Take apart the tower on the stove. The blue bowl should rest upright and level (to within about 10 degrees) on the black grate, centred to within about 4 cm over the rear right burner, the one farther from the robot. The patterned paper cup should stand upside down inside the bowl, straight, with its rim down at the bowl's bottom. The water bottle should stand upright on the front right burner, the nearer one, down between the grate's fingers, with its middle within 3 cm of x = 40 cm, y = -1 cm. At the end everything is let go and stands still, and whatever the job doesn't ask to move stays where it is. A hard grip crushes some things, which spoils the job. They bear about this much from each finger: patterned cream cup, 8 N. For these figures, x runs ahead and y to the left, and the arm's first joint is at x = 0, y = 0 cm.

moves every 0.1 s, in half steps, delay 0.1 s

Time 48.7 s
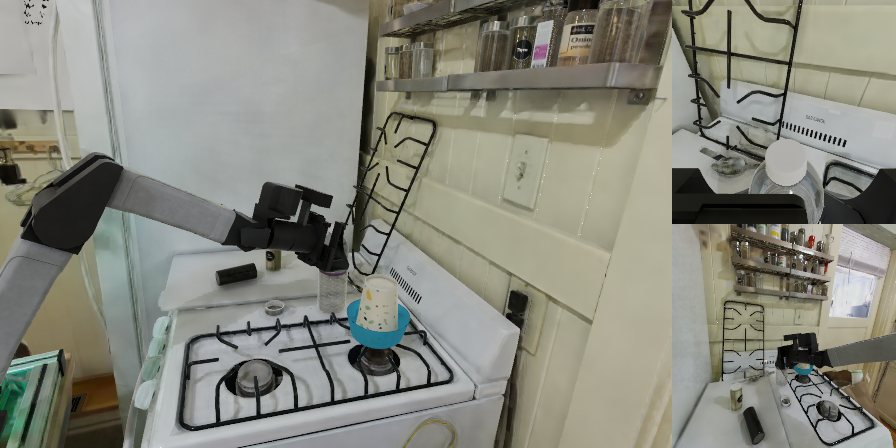C518 R506588449573529562565500424060

R502500500500502500494
R500482498502502498504
R498464494504502494500
R494430490508502490500
R490396488512502486500
R481364479515502479500
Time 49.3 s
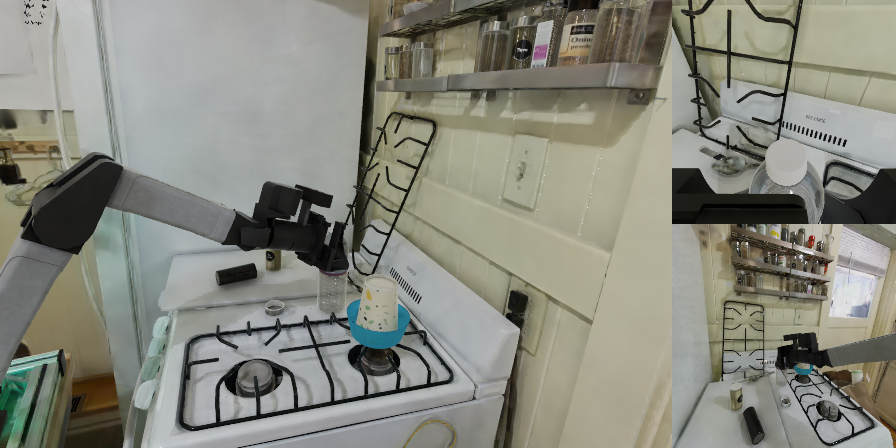C518 R506588449573530562565500424060

R473334469519502475500
R450342432519508473500
R426368396517514477500
R415410369513518484500
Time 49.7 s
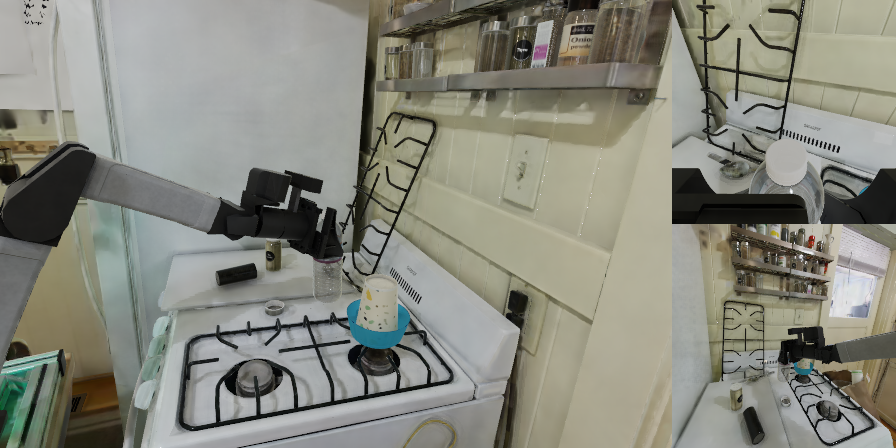C518 R499576443574523563565500424060

R421440357510524488500
R425458351508526490500
R425460353510526490500
R425458358510526488500
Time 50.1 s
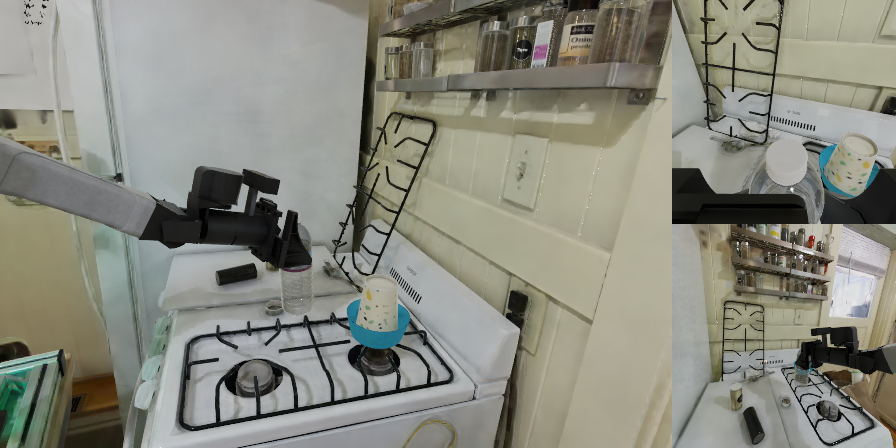C518 R486576424579524557559499419060

R427458364512524486500
R440474386512520486500
R451494406510516488500
R466504435508510492500
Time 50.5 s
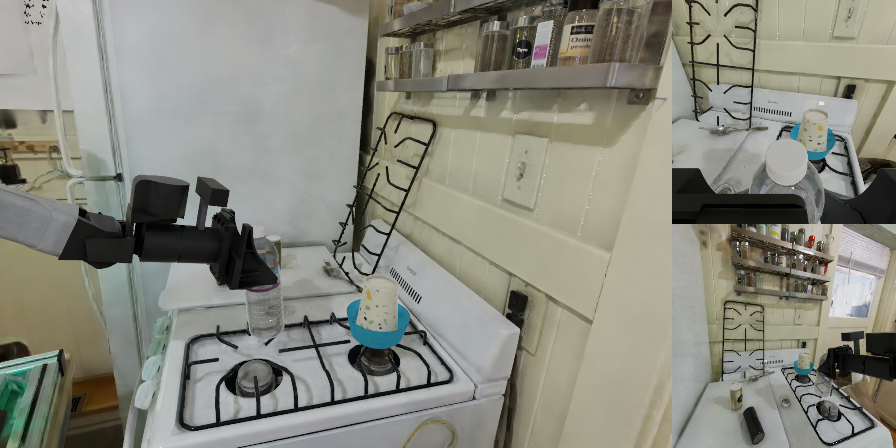C518 R474576402585520548550499413060

R474506455508506492500
R485488474508504490500
R490474486508502490500
R492466492508500490500
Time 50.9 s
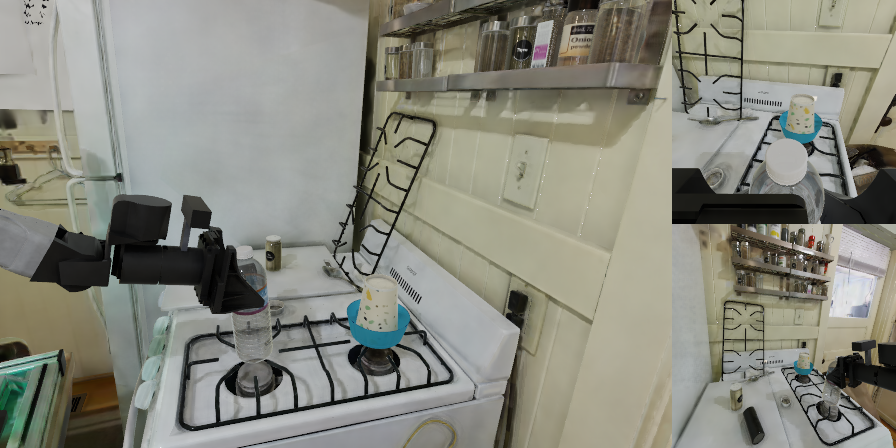C518 R472582398586522546547499412060

R492464492510500488500
R492464492510500488500
R494466492508502490500
R496472494506502492500
R498484496504502496500
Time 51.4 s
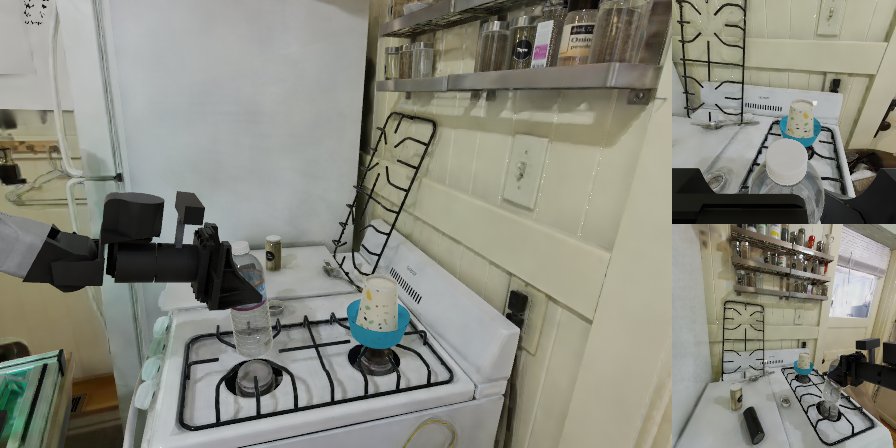C518 R471578397587518546547499412060

R500494496
hold
hold
hold
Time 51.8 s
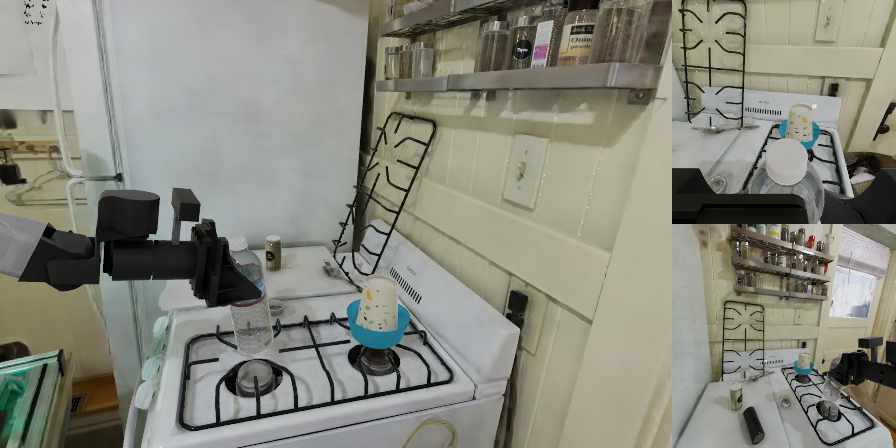C518 R471577397587517546547500412060

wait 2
R502508500
R502516502498500504500
R504530502496500508500
R508542504494500512500
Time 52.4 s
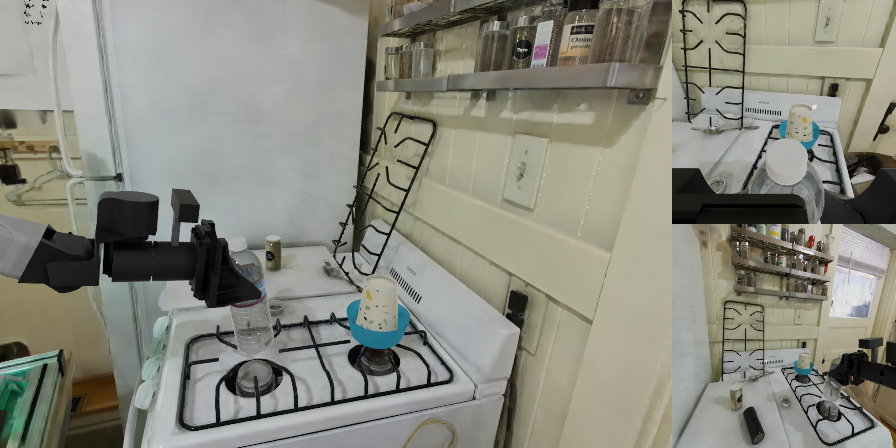C518 R471577397587516546547500412060

R510556504492500514500
R510564506491500516500
R508560504491500516500
R506554504492500514500
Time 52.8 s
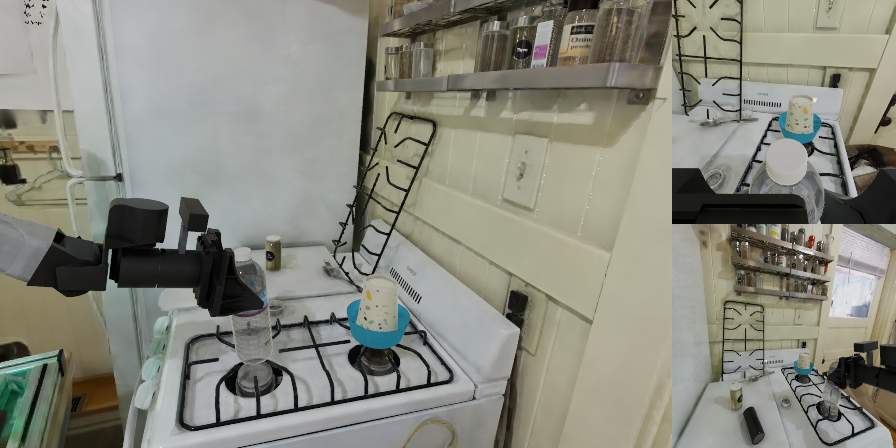C518 R472583397586521546547500412060

R506546504492500512500
R504544504492500512500
R504534502494500510500
R502528502496500508500
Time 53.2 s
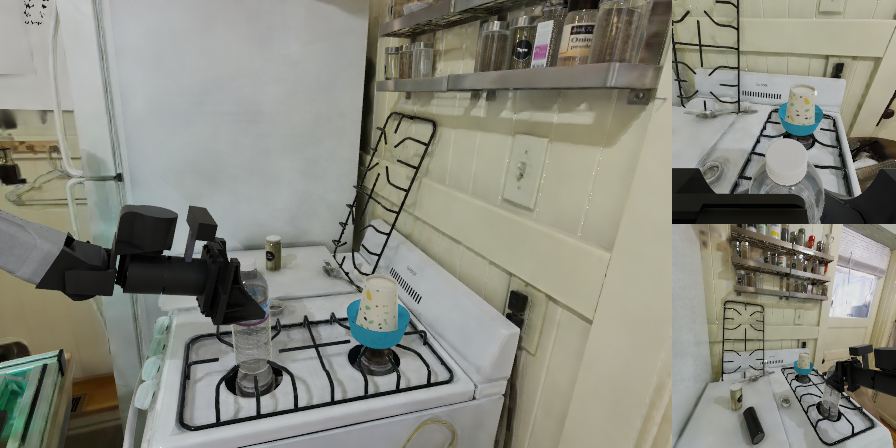C518 R473587397585526545547500412060

R502522502496500506500
R502522502496500506500
R502522502496500506500
R502522502496498506500
R502518502496498506500
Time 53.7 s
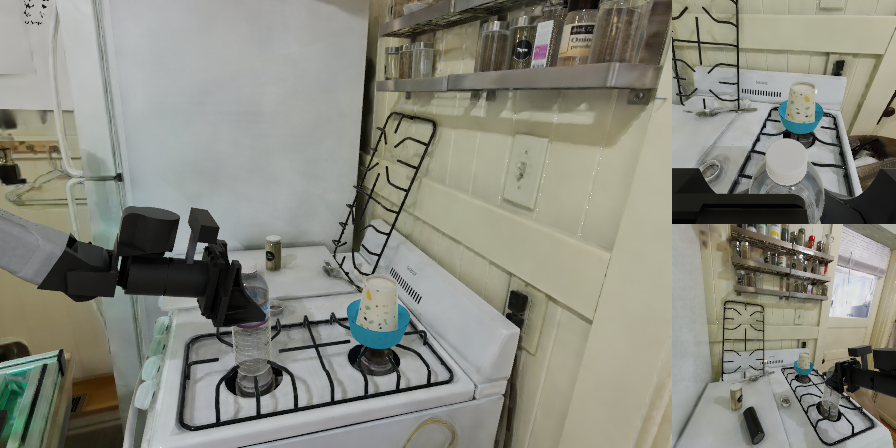C518 R473588397585527545547500411060

R502514502
R502506500
hold
hold
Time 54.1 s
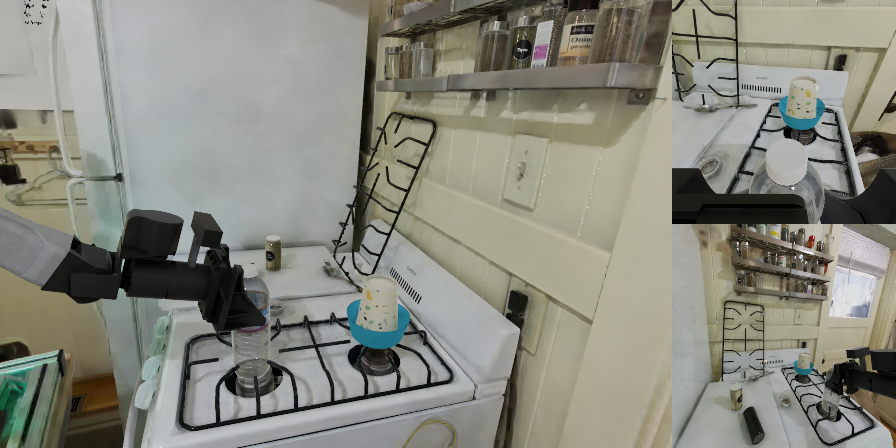C518 R473590398585529545547501412060

R502500500498500500514
R502500500500500500514
R502500500500500500510
hold
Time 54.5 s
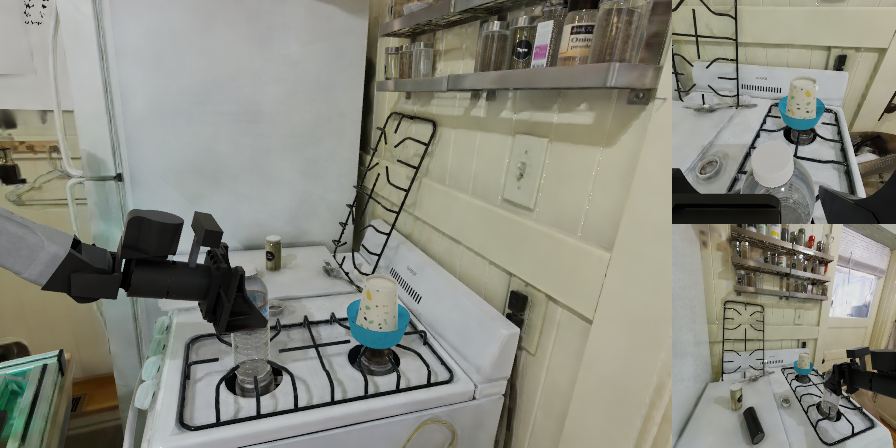C518 R473590397585529545547501412075

hold
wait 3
R482498495
R464494487
R437480474
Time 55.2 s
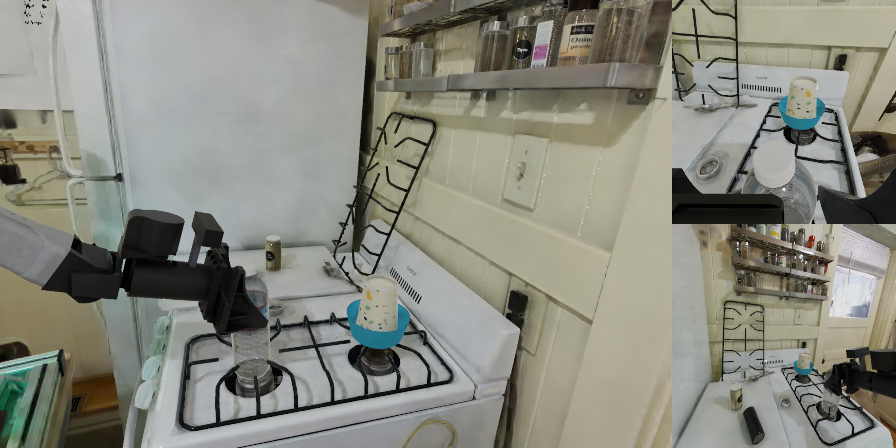C518 R472590397584529545547501412074

R415468465
R411464461
R417462463
R433476472
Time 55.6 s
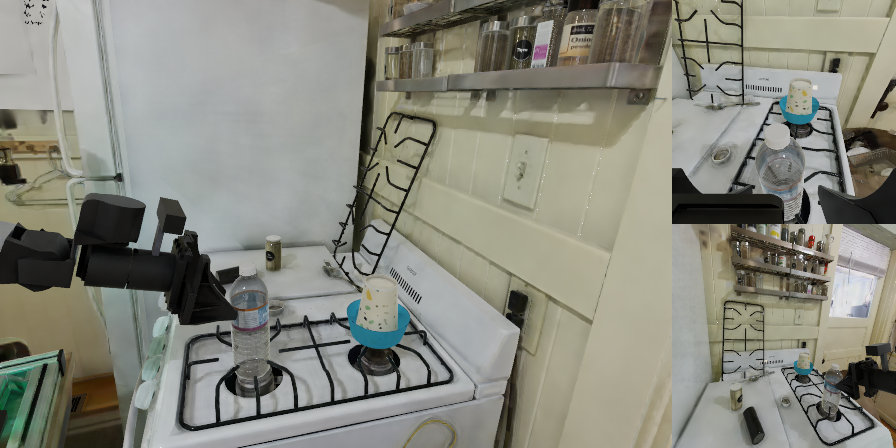C518 R459581390584529545547501412074

R449488480
R470502491
R482508497
R488512500
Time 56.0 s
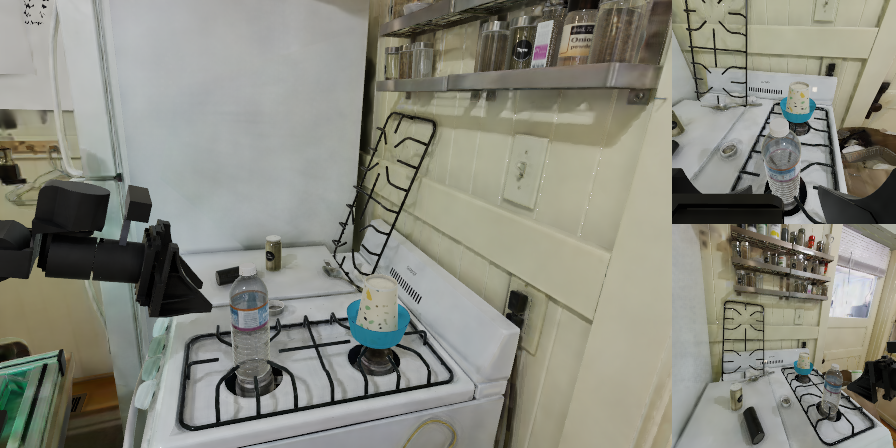C518 R454578388585528545547501412074

R490514500
R490512500
R490512500
R490514498
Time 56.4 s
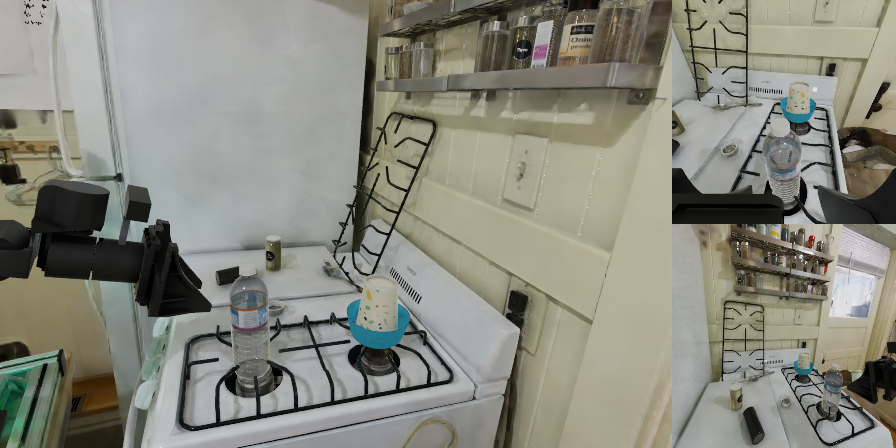C518 R454578388585527545547500412074

R494516498
R496514498
R498508500
hold
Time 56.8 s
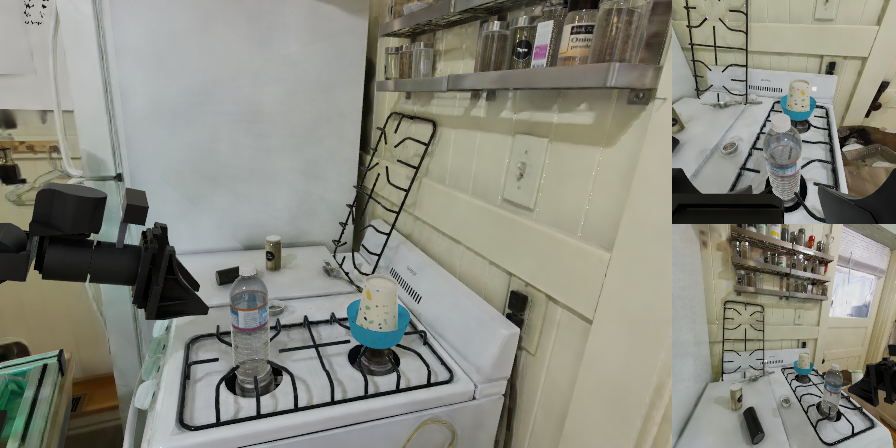C518 R453579388585528545547500412074

hold
hold
hold
hold
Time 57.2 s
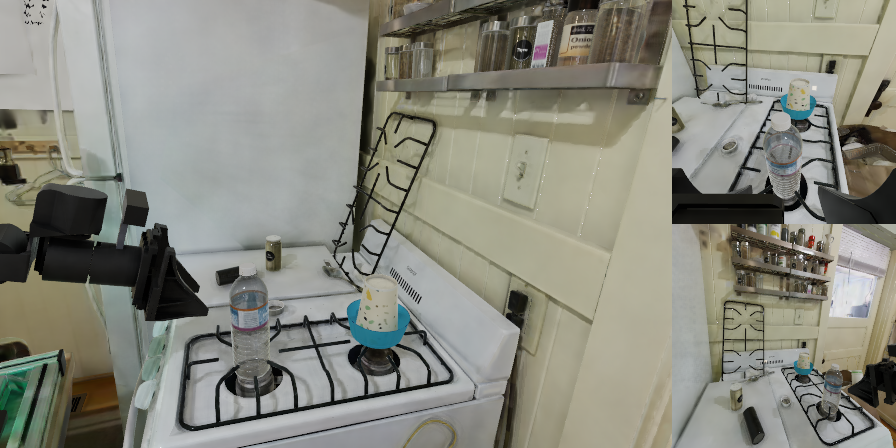C518 R453580388585529545547500412074

hold
hold
hold
hold
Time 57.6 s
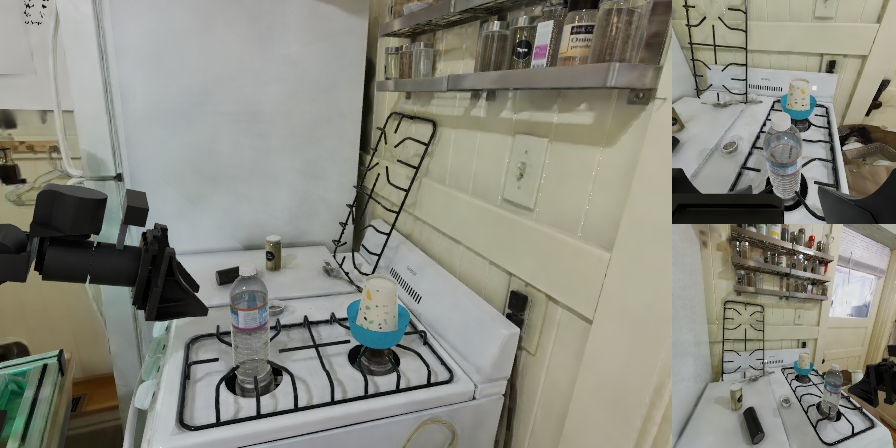C518 R453580388585529545547500412074

hold
hold
hold
hold
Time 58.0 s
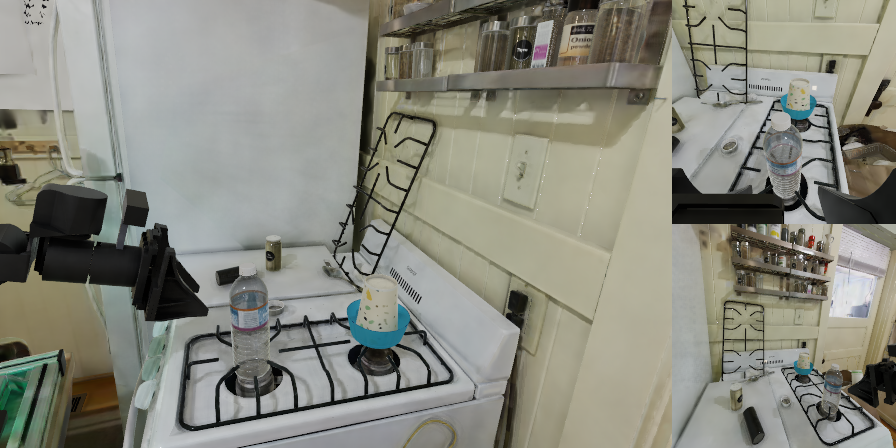C518 R453580388585529545547500412074

done
